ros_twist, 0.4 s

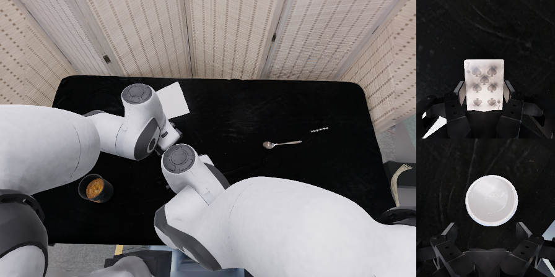R 277 71 96, -2 3 -100, -86 -51 0, 85. L 437 174 104, 0 1 -100, -74 67 0, 54. Camera 133 -9 861, 41 2 -91, 4 -100 -1

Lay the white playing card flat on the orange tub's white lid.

right_twist: {linear: {x: 0.043, y: -0.108, z: 0.018}, angular: {x: 0.00, y: 0.00, z: 0.00}}
right_gripper: {position: 0.085}
left_twist: {linear: {x: 0.000, y: 0.000, z: 0.000}, angular: {x: 0.00, y: 0.00, z: 0.00}}
left_gripper: {position: 0.054}
